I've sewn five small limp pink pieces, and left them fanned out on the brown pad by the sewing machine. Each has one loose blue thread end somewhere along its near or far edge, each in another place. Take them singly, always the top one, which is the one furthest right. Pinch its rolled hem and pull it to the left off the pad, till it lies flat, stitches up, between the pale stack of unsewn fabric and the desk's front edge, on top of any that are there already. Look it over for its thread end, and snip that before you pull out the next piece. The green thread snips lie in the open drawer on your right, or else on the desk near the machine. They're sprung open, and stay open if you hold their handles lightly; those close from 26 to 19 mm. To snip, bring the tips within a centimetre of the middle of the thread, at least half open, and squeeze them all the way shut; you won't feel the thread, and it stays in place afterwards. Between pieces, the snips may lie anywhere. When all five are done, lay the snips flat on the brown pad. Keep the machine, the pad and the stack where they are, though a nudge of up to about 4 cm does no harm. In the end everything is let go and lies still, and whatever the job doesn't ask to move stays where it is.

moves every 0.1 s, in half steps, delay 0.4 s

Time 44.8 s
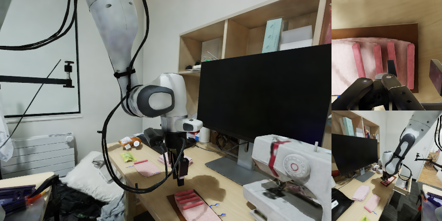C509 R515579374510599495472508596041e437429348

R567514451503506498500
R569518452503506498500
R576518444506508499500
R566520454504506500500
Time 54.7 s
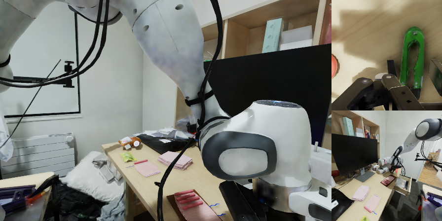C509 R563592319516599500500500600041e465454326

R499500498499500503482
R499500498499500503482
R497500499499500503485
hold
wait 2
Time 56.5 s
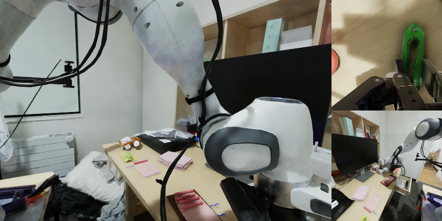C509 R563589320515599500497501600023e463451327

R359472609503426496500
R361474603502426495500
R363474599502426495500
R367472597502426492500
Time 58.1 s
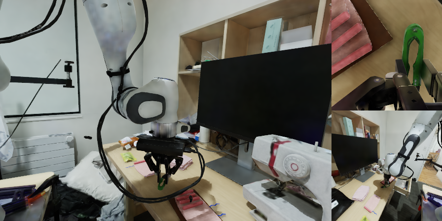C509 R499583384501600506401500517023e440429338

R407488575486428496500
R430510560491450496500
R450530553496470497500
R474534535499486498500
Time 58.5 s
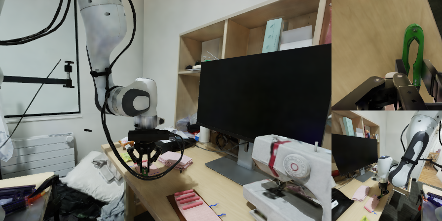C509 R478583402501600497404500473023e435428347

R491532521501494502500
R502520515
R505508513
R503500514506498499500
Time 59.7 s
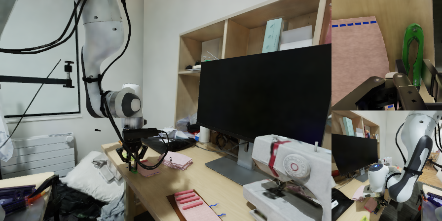C509 R469588412503600493412500452023e435431355

R497498495
R495498496
R498498497
R499496498
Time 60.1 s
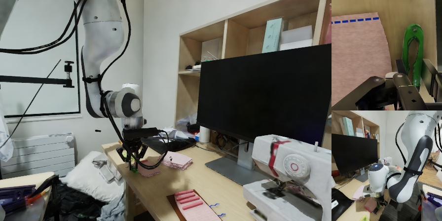C509 R469588412503600494412500452023e435431355

R499496498
R502496499
R502496499
hold
hold
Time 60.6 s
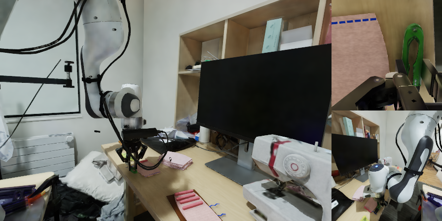C509 R468588412503600494412500452023e435431355

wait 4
R502500499
R505500497
R505500497
R506500499
hold
hold
R503500501501500502478
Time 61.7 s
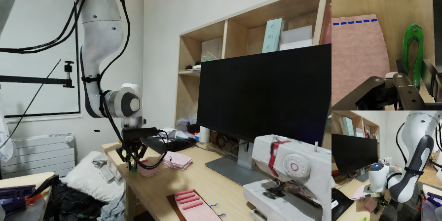C509 R469588411504600494412500452023e435431355

R503500501501500502478
R503500501501500502481
R503500501501500502484
R501500502501500502484
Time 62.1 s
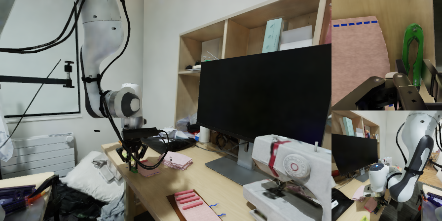C509 R469588411504600494412500453020e435431354

R499500503501498502484
R498500505
R498500505
hold
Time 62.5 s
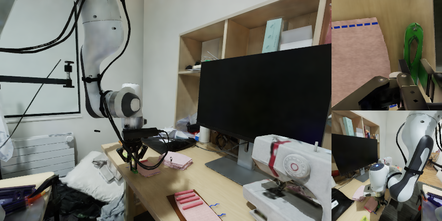C509 R469588411504600494412500453017e435431354

hold
R513480490500498500490
R527458478501496502490
R555456472502486503490
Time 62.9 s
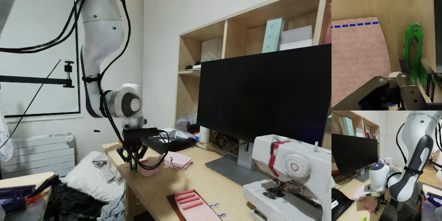C509 R469588411503600494412500452017e435431354

R575462467503476505490
R562476472500478504490
R567492481501478506490
R569502489502476508490
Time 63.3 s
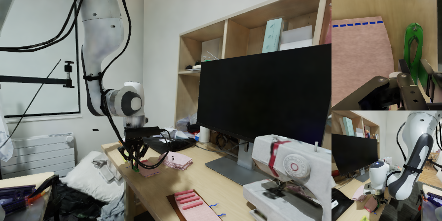C509 R472584411502600496413500450017e435430351

R578508496503474510490
R586516498504472511490
R591522499504472511490
R591526502507472512490
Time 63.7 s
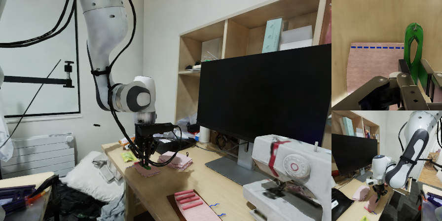C509 R483580407501600499419500441017e437429346

R592528504507472512490
R592528506508472514490
R590526505506472515490
R592526506506472515490
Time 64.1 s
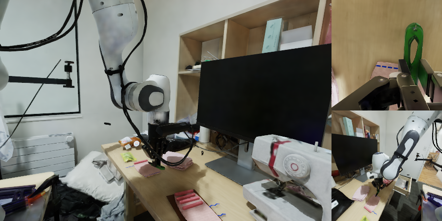C509 R497579404499600501430500429017e443432342

R593526507508472514490
R592528508507472512490
R585534508507476512490
R575540506504480511490
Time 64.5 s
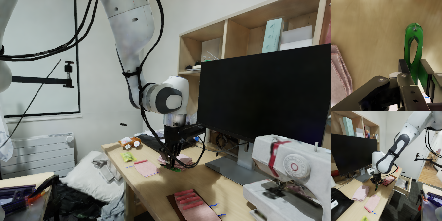C509 R511580403494600504441500419017e451439338

R561542507504484511490
R542538509503490510490
R532540508502494508490
R524538505501496506490
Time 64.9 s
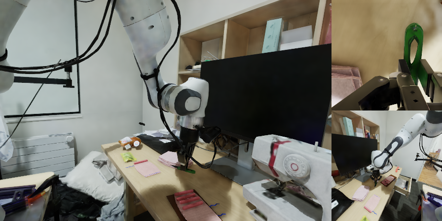C509 R524581402490599506452500412017e458446335

R520538503
R519536501
R517536497
R516534496
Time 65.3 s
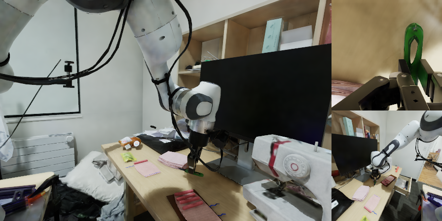C509 R530584402488599508456502410017e463452335

R515534494
R510534494495500503490
R508534493495500503490
R503532494494500501490
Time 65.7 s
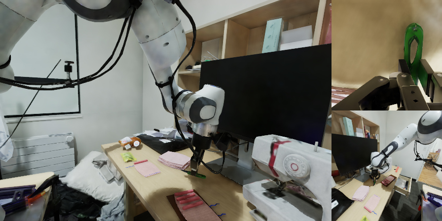C509 R533586403487599509457502410017e465455335

R503528494494498501490
R503524494494498501490
R503524494494498501490
R503524494494498501490
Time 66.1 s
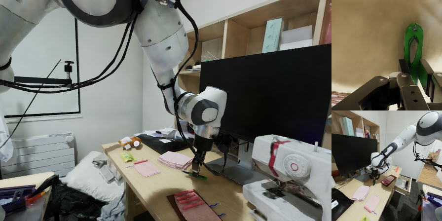C509 R534588403487599510456503410017e466457335

R503524494494498501490
R502522495494498501490
R502516499
R502508499
hold
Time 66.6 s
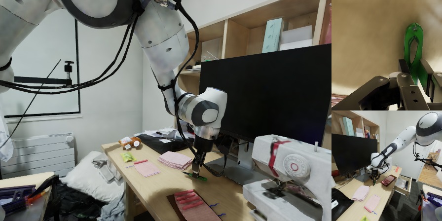C509 R534589402486599509457502410017e466458335

hold
hold
hold
R497500499500502500518
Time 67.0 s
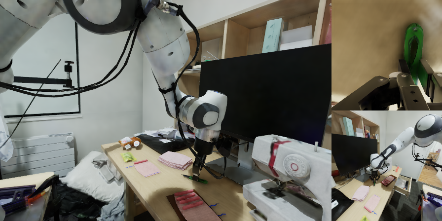C509 R534591402486599507458500409017e467459336

R497500499500502500518
R497500499500502500518
R497498499500502500509
hold
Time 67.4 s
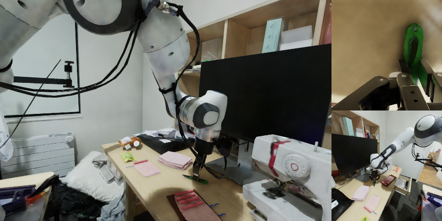C509 R534591402486599507458500409017e467459336

hold
hold
hold
hold
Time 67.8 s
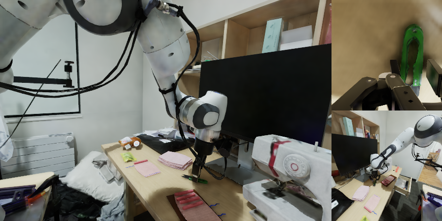C509 R534592402486599507457500410035e467459336

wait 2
R497468490499518498500
R495438478497536499500
R490434466496556500488
R485440456496570500488
R477460446494578501491
R475478443493584499500
R473490439495586498500
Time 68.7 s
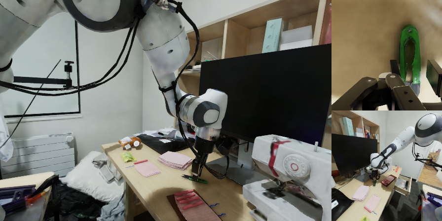C509 R535587401487599507444498417032e465456336

R474492437495588498500
R474492437495588498500
R474490437493588499500
R473488439492588498500
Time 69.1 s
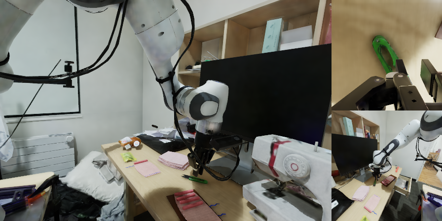C509 R534583395489599508419496442022e461450334

R474486441492588498500
R475486443492588498500
R475486443494588497500
R477486442494588497500
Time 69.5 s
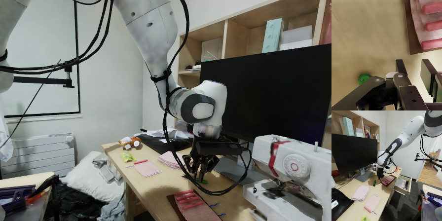C509 R532583384493599508401494490022e457444334

R476486440495588498500
R476488440495588498500
R477488442495588498500
R480490452494588497500
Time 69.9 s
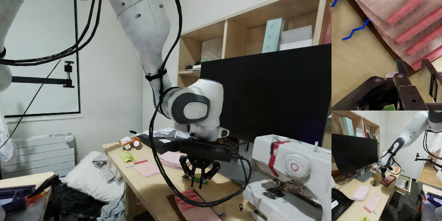C509 R529583375496600506406495535022e453439336

R480492461494588497500
R483518470495574498500
R484542475496562497500
R489544484499538498500
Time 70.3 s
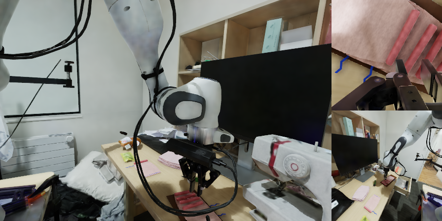C509 R527582367498600503427496568022e450436337

R495542491499522498500
R501534497502510499500
R503526501
R505520502
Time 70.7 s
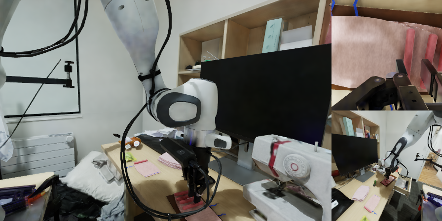C509 R525584362499600500457500590022e448435339

R505514502
R505512502
R505512502
R505512502
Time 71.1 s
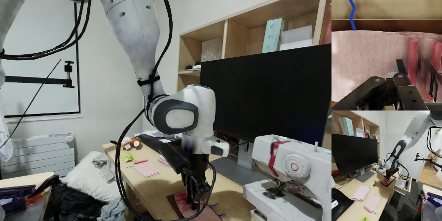C509 R524588361499600499462500592022e450437340

R505510502
R505508502
R505504502
R504502503
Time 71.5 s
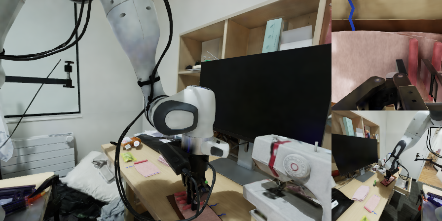C509 R524589361499600500463500593022e450437340

R504502503
R503502501
hold
hold
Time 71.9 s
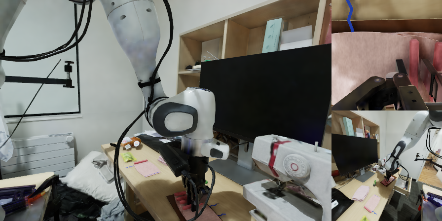C509 R524589361500600500464500593022e450438341

hold
hold
hold
R500502500498500501478
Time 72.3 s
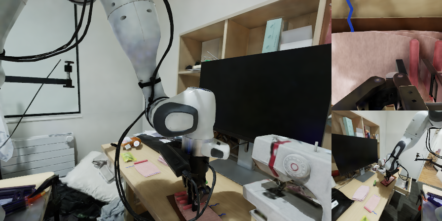C509 R525589361500600500463500593022e450438341

R500502500498500501478
R498502501498500501481
R495504498498500501492
R495504498498502501493
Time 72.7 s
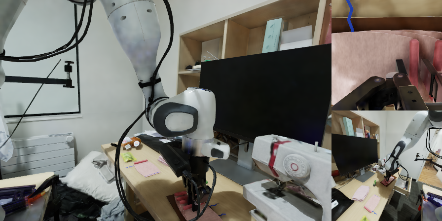C509 R525589361500600500463500593021e450438341

R495504498500502500493
R495504498
R495504498
R495504498
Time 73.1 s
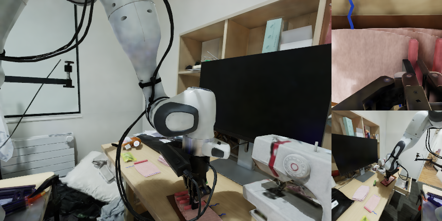C509 R525589361500600500463500593008e450438341

R495504498
R490474508
R484442516
R468430536500498500493
R452420557499496503493
R438418565499496503493
R427432570498494501493
R422448569500494500493
R420460565498492501493
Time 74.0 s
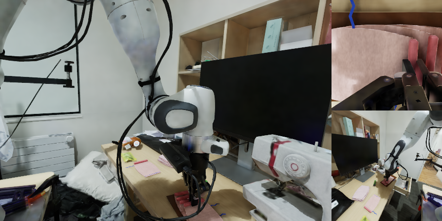C509 R525587364500600500462500592008e449437342

R438468541
R443468541497494499493
R442468544499494498493
R435468557499494498493
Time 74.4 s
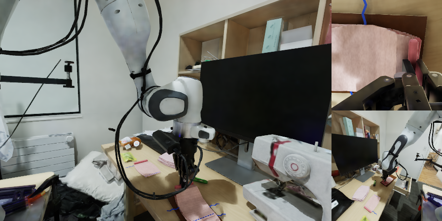C509 R517582377499600501458499591008e443433345

R446468544
R446470546500494496493
R445472549500492496493
R440474556500492496493
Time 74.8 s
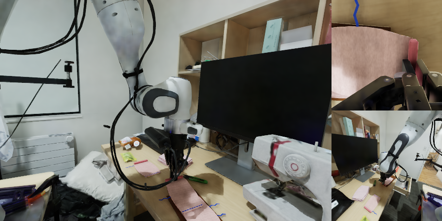C509 R509582387498600500454499589008e440432348

R451472543500494496493
R451476548500496496493
R450480551499496494493
R445484558499496494493
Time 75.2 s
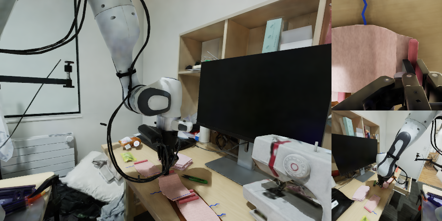C509 R502582395497600500451499587008e438432351

R455484546
R454490549
R454496553503498496493
R449502561503496496493
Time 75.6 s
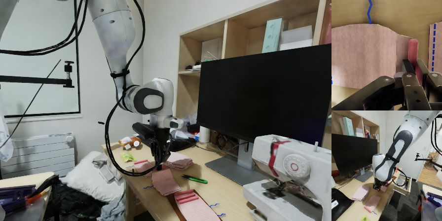C509 R494582405498600499447499585008e436432355

R462500547
R462504551
R467504553500498496493
R469504556
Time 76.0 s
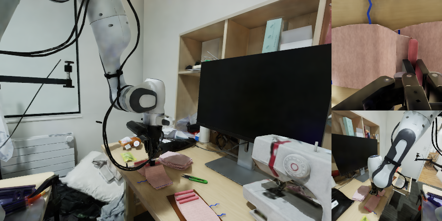C509 R488583413498600499446500584008e434432358

R473504554503498496493
R486500540
R492500530
R496500525
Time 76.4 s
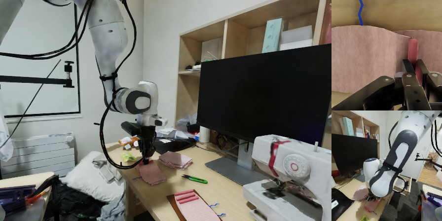C509 R480585420498600499444500583008e433433362

R495500524
R495498524
R495498524
R497496523
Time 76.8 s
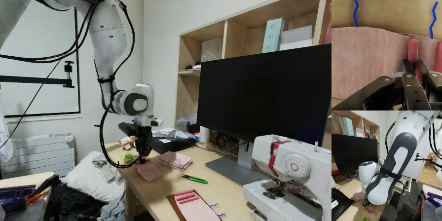C509 R476588426498600500444499583008e432435365

R497496523
R497494520
R500492516
R502490512
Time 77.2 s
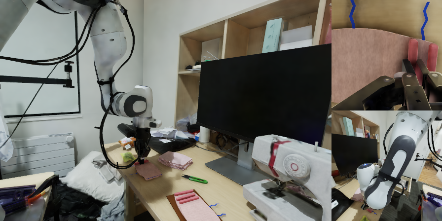C509 R474590428498600500444499583008e433437367

R505488509
R506486506
R506486506
R506486506
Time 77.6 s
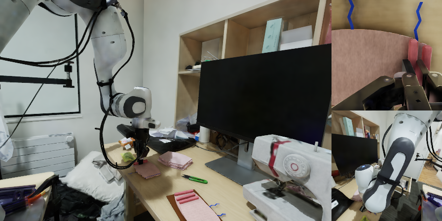C509 R473591430498600500444499583008e433438368

R505488504
R504488503
R500490500
R499490498
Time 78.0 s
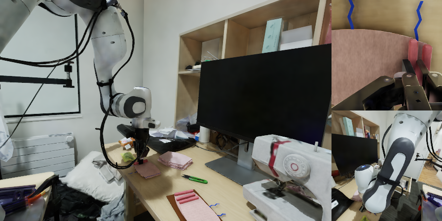C509 R474591431498600500444499583008e433438368

R498492497
R498492497
R497494495
R497496495
